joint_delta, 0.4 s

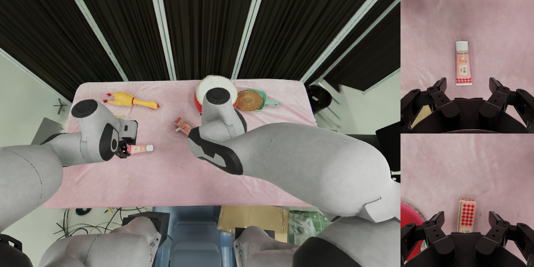R joints 6 7 21 -139 -3 145 102, 433 -24 117, -2 1 -100, -89 46 2, 80. L joints 7 -10 7 -160 3 149 50, 366 337 117, -1 0 -100, -99 -11 1, 79. Camera 154 6 857, 37 2 -93, 8 -100 1

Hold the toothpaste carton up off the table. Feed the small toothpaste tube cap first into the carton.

R527567492550452513596501 L503552509508490548513494
